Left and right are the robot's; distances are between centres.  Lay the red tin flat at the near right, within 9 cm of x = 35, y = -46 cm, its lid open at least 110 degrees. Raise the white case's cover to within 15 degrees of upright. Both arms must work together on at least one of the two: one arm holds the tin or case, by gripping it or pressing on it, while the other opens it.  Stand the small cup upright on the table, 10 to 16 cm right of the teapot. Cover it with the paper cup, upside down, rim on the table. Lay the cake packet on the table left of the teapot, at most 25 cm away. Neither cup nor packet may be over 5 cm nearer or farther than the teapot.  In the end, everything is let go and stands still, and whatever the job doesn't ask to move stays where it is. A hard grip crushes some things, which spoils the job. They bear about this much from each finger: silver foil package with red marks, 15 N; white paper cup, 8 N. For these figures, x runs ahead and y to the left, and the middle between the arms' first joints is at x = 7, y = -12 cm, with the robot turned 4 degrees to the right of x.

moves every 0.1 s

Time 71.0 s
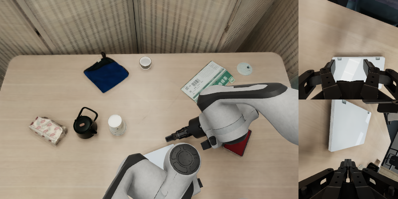C565 R513706302423563487445425463001e590569253 L517704270502600502406503467051e462560209

R485514494504500502499 L503522492502499501460
R485515493504500502499 L503522491502499501460
R487514494505500502499 L503523491502500501462
R494510497503501501499 L501517498501500501471
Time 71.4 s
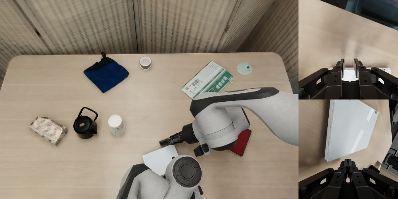C565 R508712299422562490447426459001e596576259 L518712267501600505406503467016e469562211

R499506497 L499512503500500500480
R503502497 L498504507500500500488
R502500496 L497502506
R502499494 L497501503
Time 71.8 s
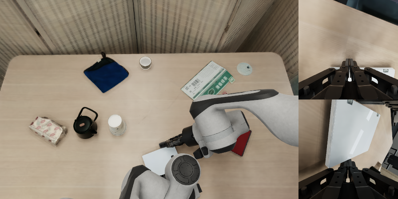C565 R508713297422561491447426459001e597577260 L518713268502600505406503466001e472564212

R503498495 L497502503
R503499495 L497502503
R502499495 L497502504
R502500496 L496501504
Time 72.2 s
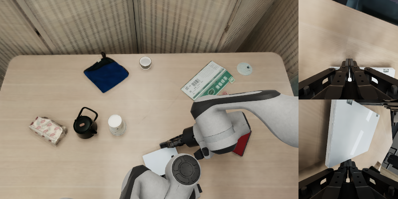C565 R508712297421561491447426459001e597577259 L518713268502600505406503467001e472564212

R501500496 L496501504
R501499495e494494497 L496501504
R501498495e493493496 L496501504
R501496495 L496501504
R501496496 L497501505
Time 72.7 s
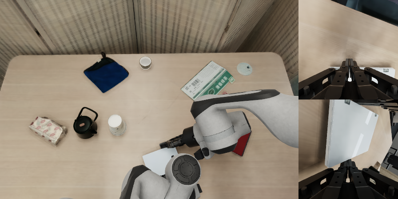C565 R508711297422561491447426459001e595575258 L518714268501600504406503467001e472564212

R502494496 L497501505
R502493496 L497501505
R502492495 L497501504
R502491494 L496501504
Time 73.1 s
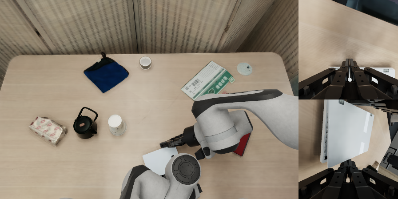C565 R509708297421561491447426459001e593572255 L518714268501600504406503467001e472564211

R502490494498499499499 L497501504
R502489494496499498499 L497501504e504503495
R502489494491499495499 L497501504
R503489493486499494499 L497501504
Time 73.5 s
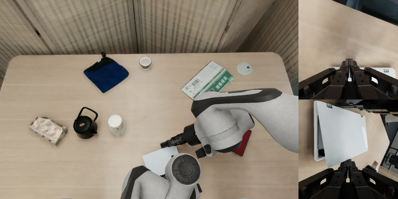C565 R509704295424563486444425466001e586566251 L518714268501600505406503467001e472564211

R503489492483498493499 L497501504
R503490493482499493499 L497500504
R505491491482499493499 L498500503
R506492489482499493499 L499500503
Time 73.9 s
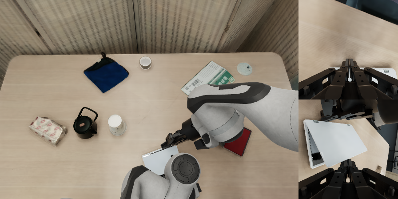C565 R509699293429564469437424486001e576562248 L518714269501600505406503467001e473564211

R506492488482499493499 L499500503
R506492488482499493499
R506492486483498493499
R506493486484498494499
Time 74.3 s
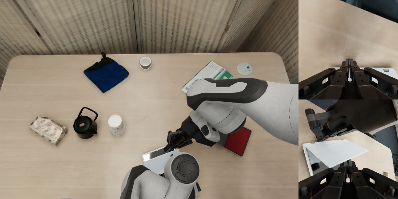C565 R511696288435560453430428504001e574562249 L517714269501600505406503467001e473564210

R507493485489499496499 L501500497
R507493484493500498499e485493491 L503500493
R508493483497500498499e477489484 L505499488
R505494486 L505498485
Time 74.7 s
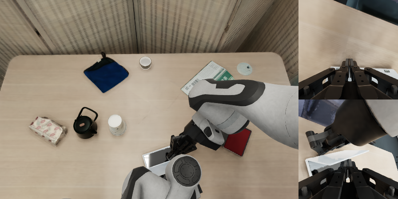C565 R514693281438558447428431510001e570560246 L519713268501600506406503467001e472564209

R502495490 L504498485
R503496493 L502498487
R503497495 L502498488
R502498496 L502497488
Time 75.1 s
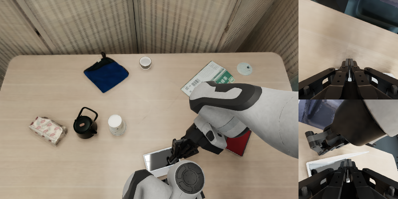C565 R515692278438558447428431510001e565558242 L520712264501600506406503467001e470564207

R501498495 L503497488
R502498495 L502498488e495499493
R502498496 L501499489e496499494
R500498498 L500500492
